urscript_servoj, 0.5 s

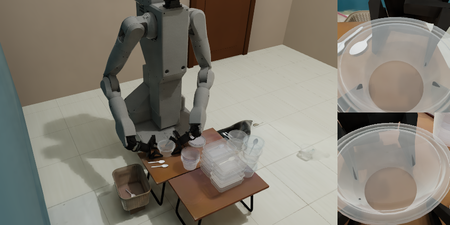R joints 18 -23 5 74 1 24 59, 338 -214 20, 31 85 -42, 94 -35 -1, 78. L joints 7 14 -51 -65 -3 -13 44, 348 -150 23, -5 -91 -42, -100 5 0, 84. Torso joints -565. Base. Camera 1662 -852 1338, -73 39 -56, 47 88 0
servoj([0.3208, -0.4016, 0.0858, 1.2974, 0.0232, 0.4154, 1.0252]) # right
rq_move(33) # right
servoj([0.1258, 0.2524, -0.8816, -1.1392, -0.0493, -0.2289, 0.7615]) # left
rq_move(17) # left
set_torso([-0.565])
set_base([0.000, 0.000, 0.0000])

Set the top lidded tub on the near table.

servoj([0.3200, -0.3998, 0.0858, 1.2975, 0.0247, 0.4153, 1.0187]) # right
rq_move(1) # right
servoj([0.1258, 0.2524, -0.8844, -1.1393, -0.0507, -0.2272, 0.7595]) # left
rq_move(0) # left
set_base([0.000, 0.000, -0.0003])
